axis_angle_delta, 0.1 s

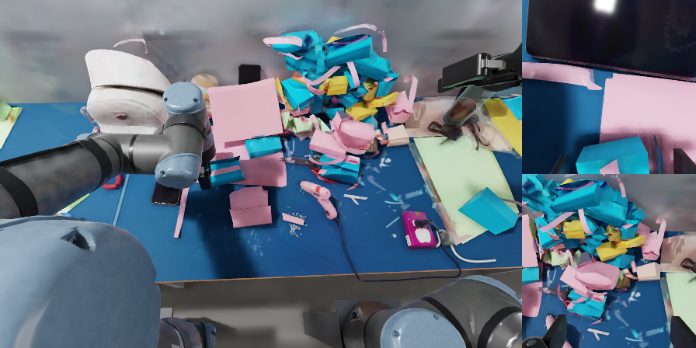R 372 -340 426, 49 0 -87, 0 -100 0, 88. L 429 127 30, 0 0 -100, 100 9 0, 88. Camera 69 5 743, 44 -4 -90, -4 -100 3

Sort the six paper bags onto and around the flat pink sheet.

left position: 0.2 -0.8 0.0; rotation: 0.00 0.01 1.00 1.2
